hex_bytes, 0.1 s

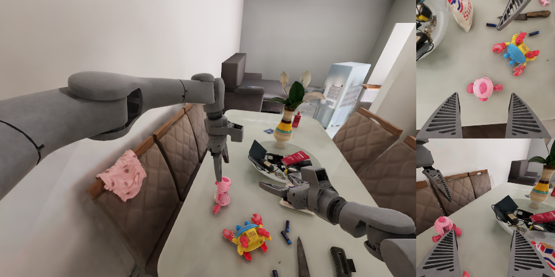R 265 478 467, -26 45 85, 96 0 29, 119. L 67 480 532, 16 98 -6, -33 0 -94, 109. Base. Camera 691, 0 52 85, 100 -1 0

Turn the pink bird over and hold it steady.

8008008008008008000248057EC86480780D7FC20A800800800
